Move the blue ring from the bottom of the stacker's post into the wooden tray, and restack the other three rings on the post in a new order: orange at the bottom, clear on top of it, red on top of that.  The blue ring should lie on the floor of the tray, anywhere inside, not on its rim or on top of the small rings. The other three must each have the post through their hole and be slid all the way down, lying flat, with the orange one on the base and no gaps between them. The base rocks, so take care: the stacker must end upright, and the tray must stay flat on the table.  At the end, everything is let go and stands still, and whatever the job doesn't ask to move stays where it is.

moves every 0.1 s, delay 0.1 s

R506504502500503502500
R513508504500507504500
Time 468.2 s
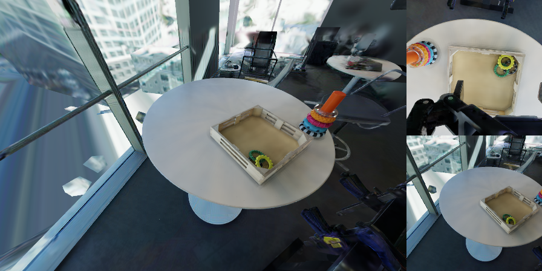C546 R576506319513599496422508438088e643429228

R522514511501513507500
R529519516501518509500
R534521520501521511500
R536522521500523512500
R527517515500518510500
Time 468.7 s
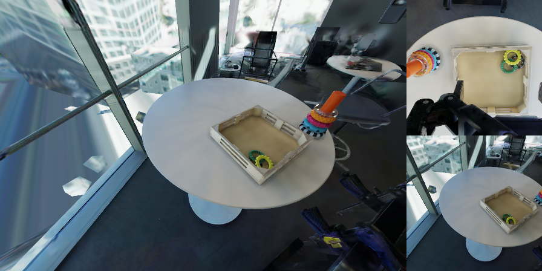C546 R584511325506600494412502452088e644429228

R527516515500519510500
R527517516500520510500
R521513512500517508500
R525514514499518509500
R527515517498520509500
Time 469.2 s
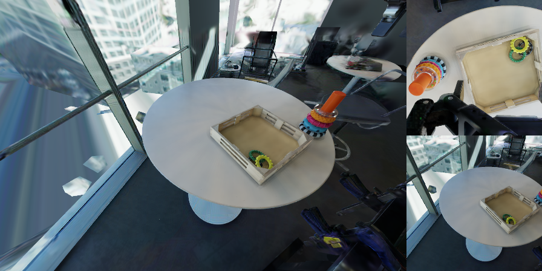C546 R595519333493599492404491474088e646429228

R522513515499517508500
R525515519498518509500
R526517522497519509500
R521514519497516508500
R525517521496518508500
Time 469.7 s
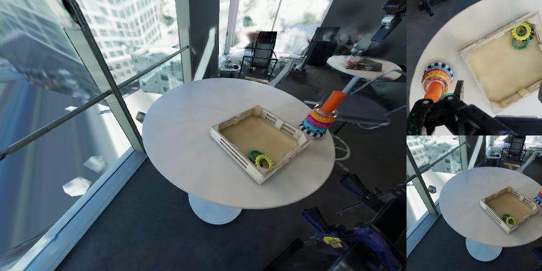C546 R604523338483598492402482493088e647429230

R527519522495519509500
R521515519496516507500
R525517521495518507500
R526518523494519508500
R520514520495516507500
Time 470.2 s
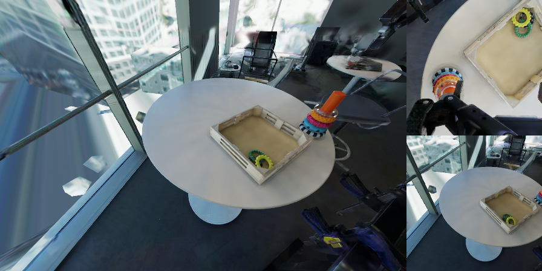C546 R614529344473596490404474514088e647429236

R524516524494517508500
R525518527493519508500
R520514523495515506500
R523517525493516507500
R524519526492518508500
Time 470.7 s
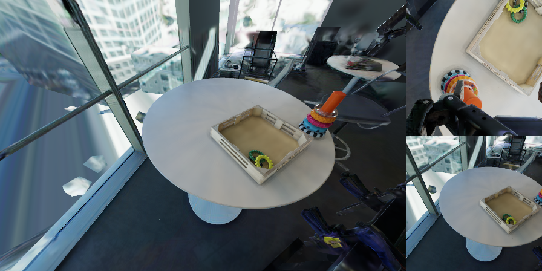C546 R623536350462592490412468535088e646430244

R528522528489520510500
R532525528487522510500
R531527528485522510500
R529528528484521510500
R526529527483521511500
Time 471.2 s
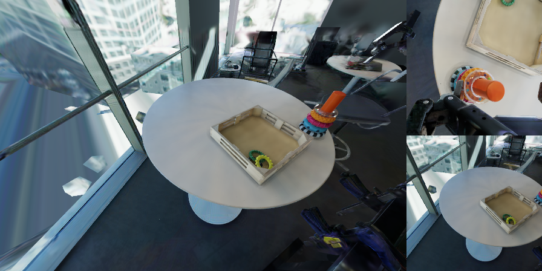C546 R634545358450586490428464559088e646434258

R525530527483520511500
R523532526483520511500
R521533526482519511500
R518535524481519511500
R516537523481518511500
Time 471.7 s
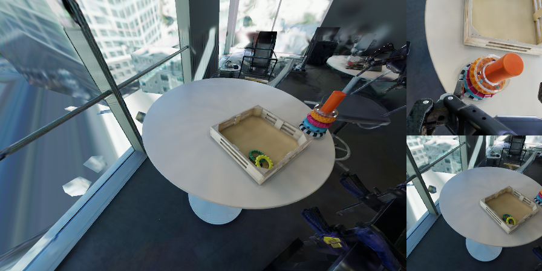C546 R643558365437577489450470581088e648443276

R511541521480518510500
R507544519480517510500
R503531515485512508500
R497529512487510508500
R493524510488509507500
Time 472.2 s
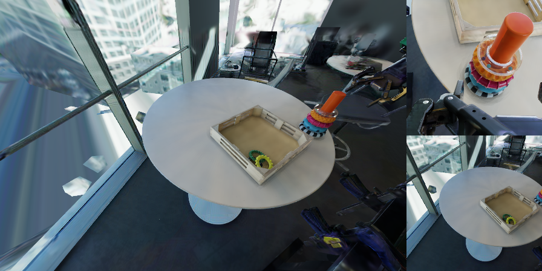C546 R647574369428568487469485594088e651456291

R491521508488509507500
R492517507490508506500
R492514505492507506500
R492510504493506506500
R492506503494505506500
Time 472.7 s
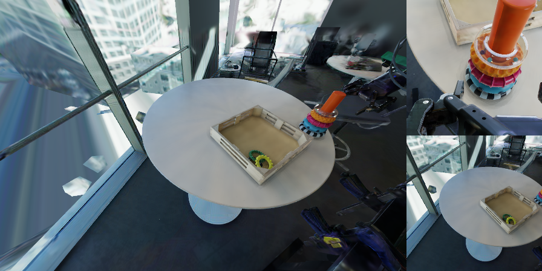C546 R645583369423563486478494597088e653463297

R493504502495504505500
R494503503496504505500
R494503503496504504500
R494503502496504504500
R494502502496504504500
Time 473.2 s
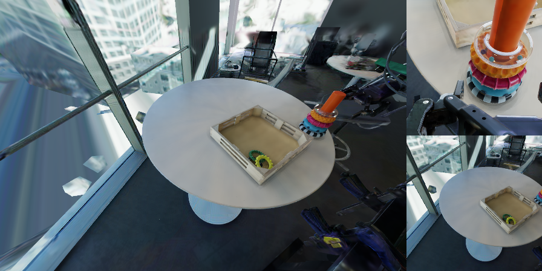C546 R643587368421560486481498598088e653466298

R495500503497503504500
R496498504497503504500
R498496504498503503500
R498495505498502503500
R499494505499502503500
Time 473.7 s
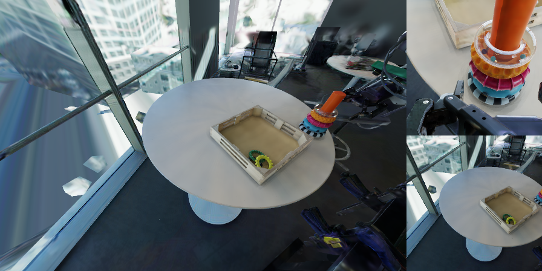C546 R642588368421559486482500598088e653467299

R499494505499502503500
R499495504499502503500
R500497502
hold
hold
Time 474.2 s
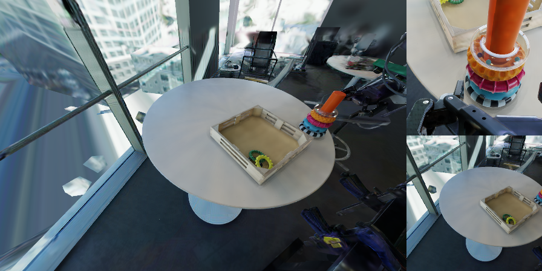C546 R642587369419557487484500599088e654467299

hold
hold
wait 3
R492505498
R485509496
R477512494
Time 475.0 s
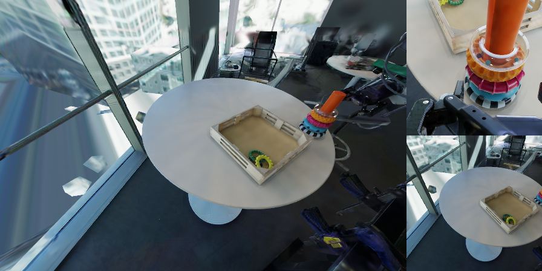C546 R640587369418556486484500599088e654468299

R474514492
R479513493
R482510494501500497500
R486507495501501497500
R488505495501501497500
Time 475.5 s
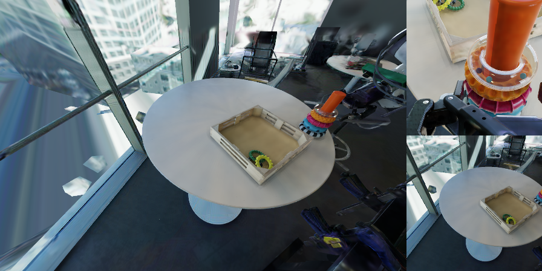C546 R633590368418555485483501599088e652468300

R491504495501501497500
R492504495501501497500
R492503496501501497500
R491503496502501497500
R490503496502501497500
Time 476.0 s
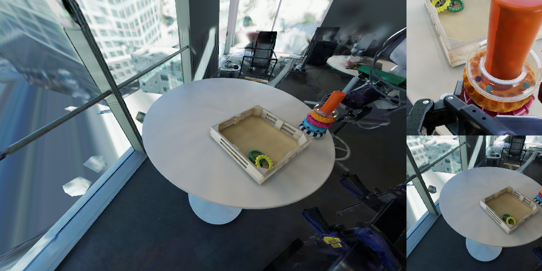C546 R629591368417554485483501598088e651468300

R491503496501501496500
R494502496501501496500
R497501496501502496500
R498500496502502497500
R499500496502502497500
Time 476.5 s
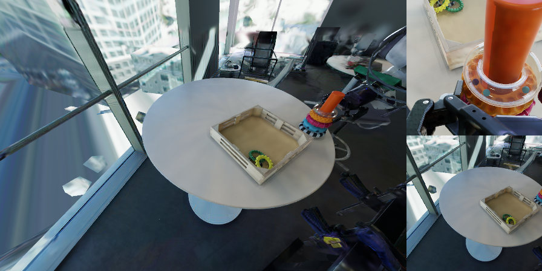C546 R627592368418555485483502598088e650468300

R499499496
R499498496
R499498497
hold
hold
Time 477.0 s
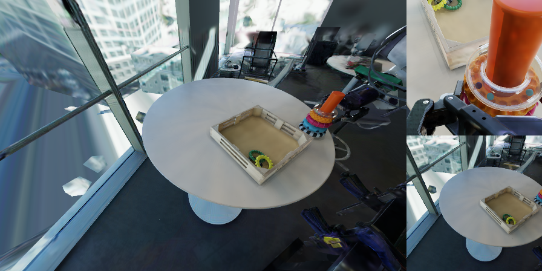C546 R627591367419557487485501599088e649466299

R502501501
R502502501
R502502501
R502502501
R502502501
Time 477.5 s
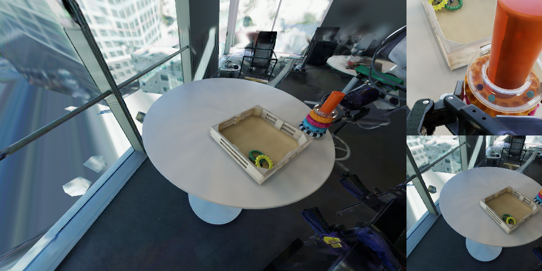C546 R627591366419557487484500599088e649465298

R502502501
R501502501
R501502501
R500502501
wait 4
R500499502
hold
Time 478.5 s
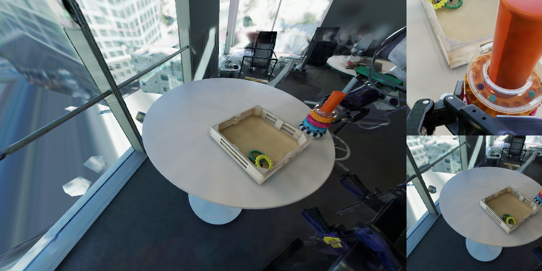C546 R627592366419557487484500599088e649465298

hold
hold
hold
hold
R499499497499500501479
R499499495499500501479
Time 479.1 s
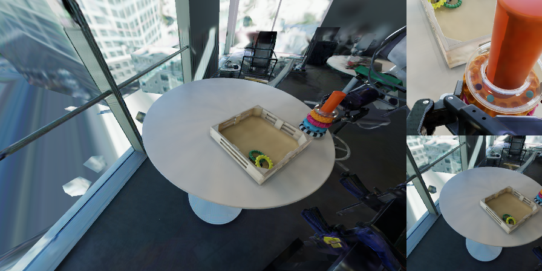C546 R627592367419557487484500599087e649466299

R499489495499500500481
R500479494499500500485
R500467494499500500485
R500456494499500500485
R499446493
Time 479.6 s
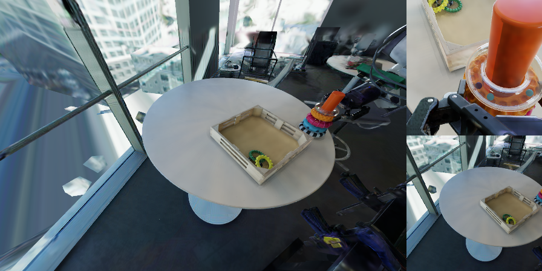C546 R627588367418556487484499599082e649464297

R499439489
R499435488498499498490
R500433487498499497490
R499440492498500497490
R498447498498501497490
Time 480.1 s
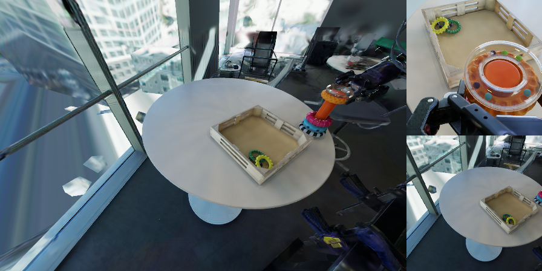C546 R627568369418555488484498599082e649455291

R494463509498504497490
R492477519497505497490
R491494529497506497490
R491506539498508498490
R491514542498508499490
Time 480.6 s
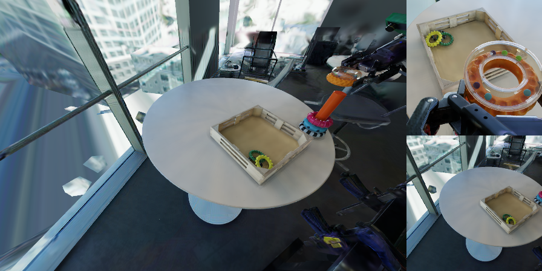C546 R626556375418556491489499599082e649451287

R493525544499508498490
R494532544499507498490
R495535546499507498490
R496526536499506499490
R498529534499506499490
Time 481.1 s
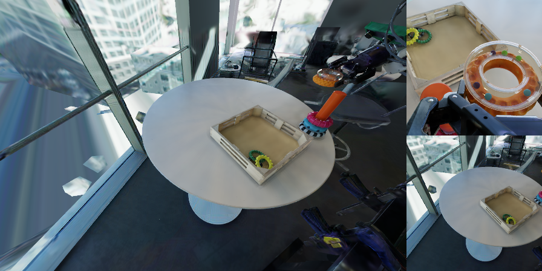C546 R624564388417556497496500600082e648460294

R499532533499506499490
R500536534500506499490
R500541532500506500490
R500546530500505500490
R500544526499505500490
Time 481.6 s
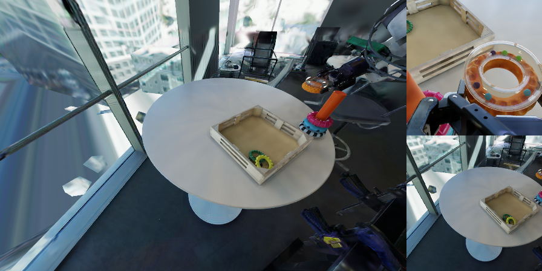C546 R624578398418557500501501600082e649472302

R500545523500504500490
R499546521500504500490
R499541519501504500490
R499541516501503500490
R499539514
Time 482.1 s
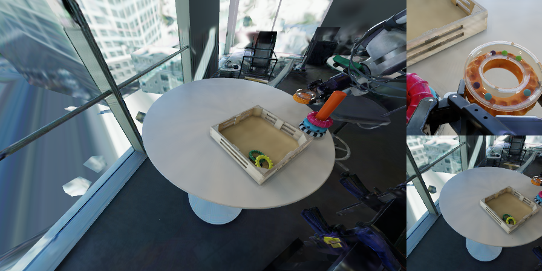C546 R624593401418557501503502600082e650483307

R500535513
R500524512
R500520510502502500490
R500516509502502500490
R500515508503502500490
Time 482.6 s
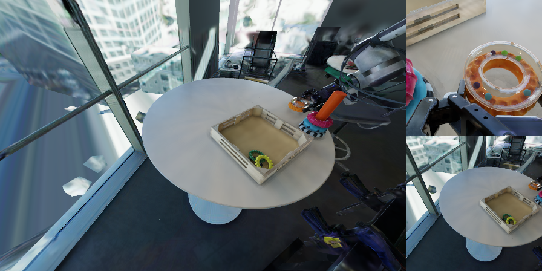C546 R624605402418557501504503600082e651493310

R499514508503502500490
R499513506502502500490
R499511505
R500510505
R500509504502502500490
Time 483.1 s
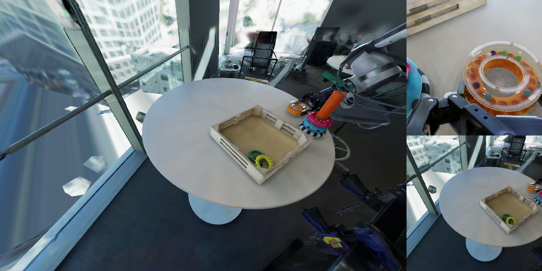C546 R624610402418557501504503600082e651496311

R500509504503502500490
R499506505503502500490
R499504506502502500490
R499501506
R499500506
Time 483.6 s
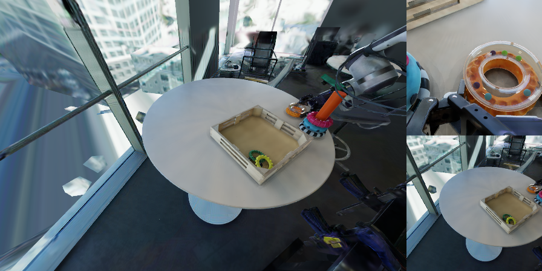C546 R624612401418557502504502600082e652497311

R500500506
R500500506
R500500505
R500500503
hold
hold
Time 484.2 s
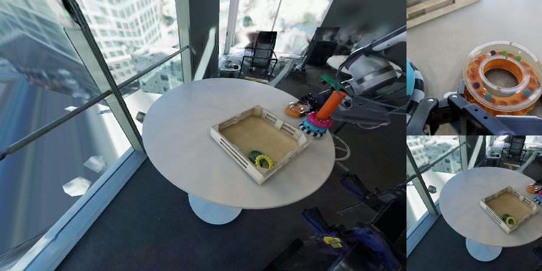C546 R624612403418557504505501600082e652497311

hold
hold
R500500499500500500514
R500500499500500500507
R500500499500500500507
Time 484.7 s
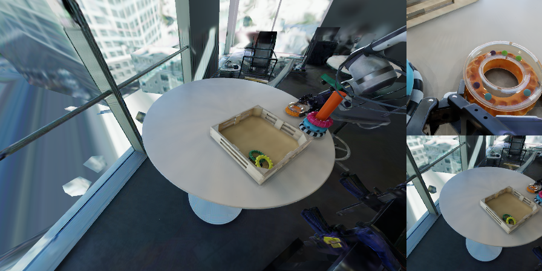C546 R624612403418557504505501600085e652497311

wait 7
R508500499
R516500499
R523496496
R527492492
R524481488501497499500
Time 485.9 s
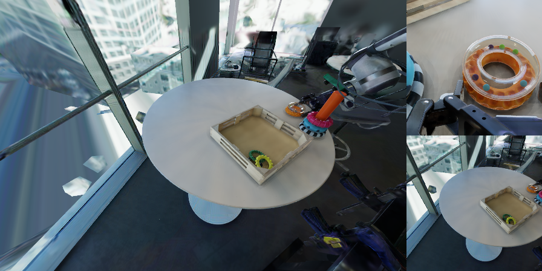C546 R628612403418557506507500600088e654497310

R520470483502495499500
R515462473506490499500
R513458464510486498500
R512459456513483498460
R512460450515481498460
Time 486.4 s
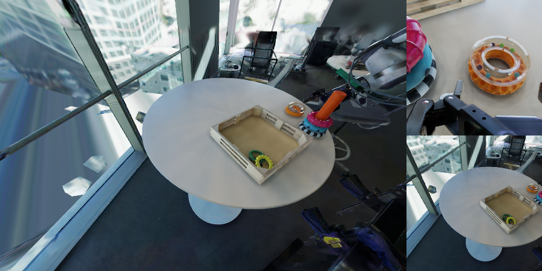C546 R635604401418557506501490600087e656490308

R512463450517480498460
R513466451518480498464
R513469455518480498474
R512471458518479499484
R512473462518479499494
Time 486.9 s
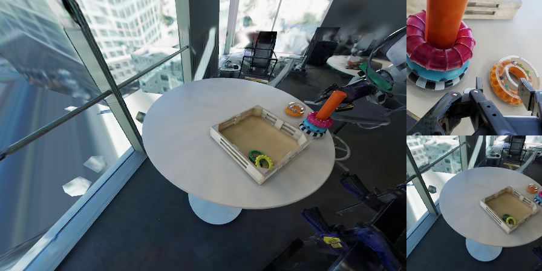C546 R639593389419558502479467592043e657476303

R512475465518479499500
R512477468518480499500
R512478470518480500500
R512479473518479500500
R512480475518479500500
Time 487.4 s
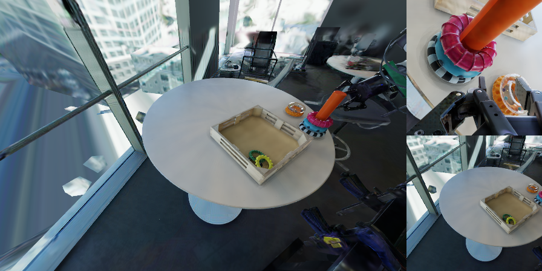C546 R642587381419559498459445573039e658468299

R512482478518479500500
R512483480519479500500
R512484482519479501500
R512484483518479501500
R511485485518479501500
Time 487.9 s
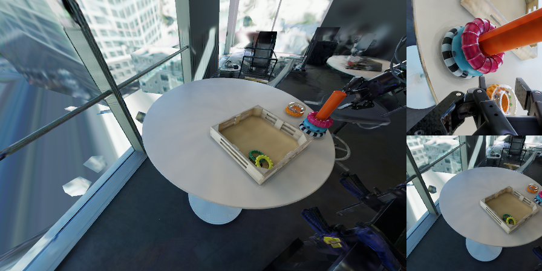C546 R646583377420560494443429541039e660465296

R511486486518479501500
R510488487518479502500
R510489487518480502500
R509491488516481502500
R508493489515482501500
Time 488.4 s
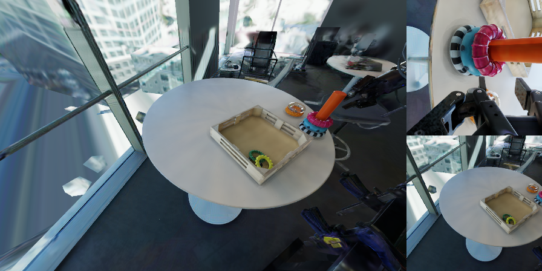C546 R649581374421561491438422512039e662464295

R504496490511485501500
R500498491508489501500
R498500492505491500500
R500500492502494500500
R502499492500495499500
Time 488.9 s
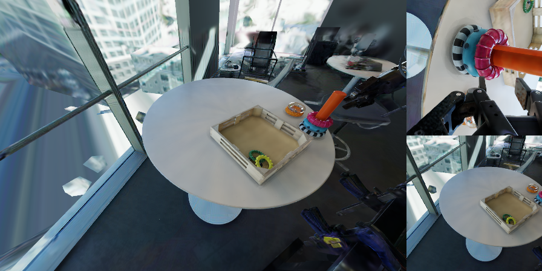C546 R648581373421561489439421493039e663463295

R504499493500497499500
R505499493
R504499494
R504499494
R504498495
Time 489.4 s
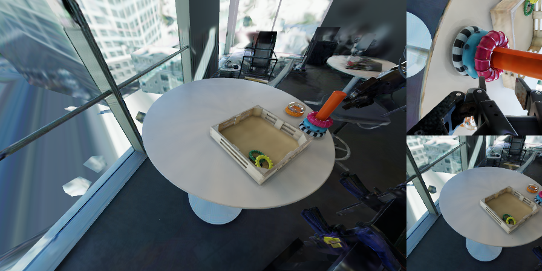C546 R648581372422561488439421491039e663463295

R502498496
R501497497
R500496498
R499496499
R499497499
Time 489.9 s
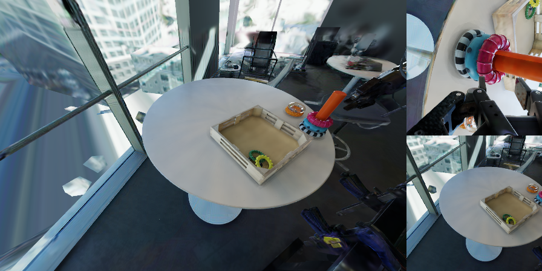C546 R649581371423562487439421490039e663463295

hold
hold
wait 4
R494508499
R488516498
R480525497
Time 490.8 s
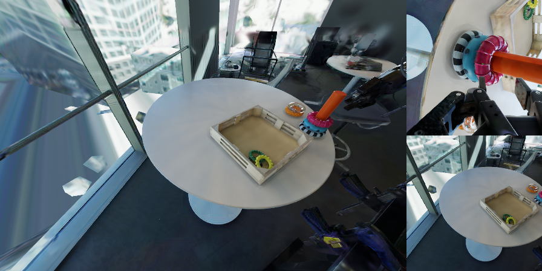C546 R648581371422561486440421490039e663463294

R477532498
R480531501
R482530504
R484528506
R486525508502502499500
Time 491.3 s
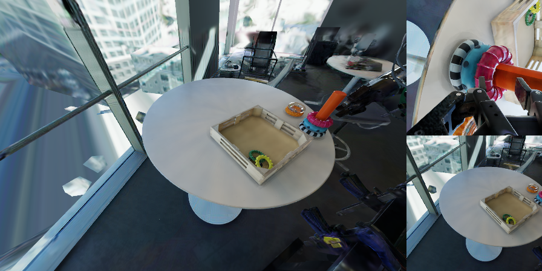C546 R641587367422561484440420491039e662464296

R490520509502502499500
R492519510502502499500
R493518510502503499500
R494516511502503499500
R494517511502503499500
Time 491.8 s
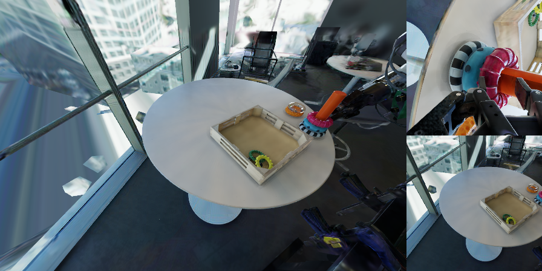C546 R638591367422560484440420491039e661466297

R494518511503502499500
R495520510503502499500
R495521509502502499500
R496518509502502499500
R497516509502503498500
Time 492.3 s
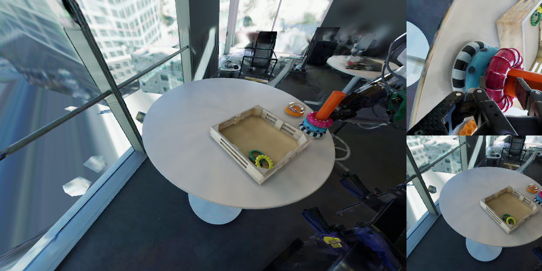C546 R637594366422560483440420491039e661467298

R498513510502503498500
R498512511503503498500
R498511510502502499500
R498511510502502499500
R499510507
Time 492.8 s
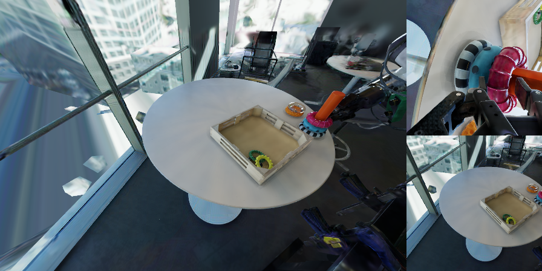C546 R636595367422561485440421491039e660467298

R500508506
R501505504
R502502503
R502501502
hold
